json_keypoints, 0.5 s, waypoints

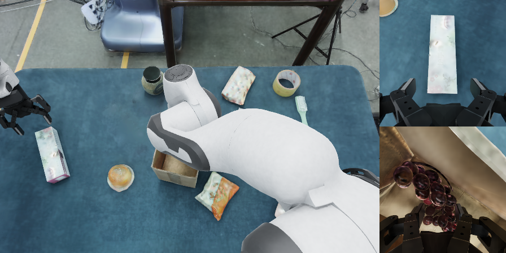R 543 -3 47, -16 -8 -98, -90 -41 18, 48. L 557 510 91, -45 -23 -87, -46 89 0, 85. Camera 248 -17 867, 39 2 -92, 3 -100 0
{"right": {"points": [562.3, 6.5, 164.6, 573.2, 11.0, 40.5, 512.7, -16.6, 52.6]}, "left": {"points": [610.9, 537.1, 195.2, 533.4, 556.2, 91.4, 581.2, 463.2, 91.3]}}

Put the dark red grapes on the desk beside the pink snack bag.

{"right": {"points": [558.3, 8.9, 235.5, 551.3, 5.3, 115.0, 526.6, -5.9, 119.9]}, "left": {"points": [611.0, 537.0, 195.1, 533.5, 556.3, 91.4, 581.5, 463.1, 91.2]}}
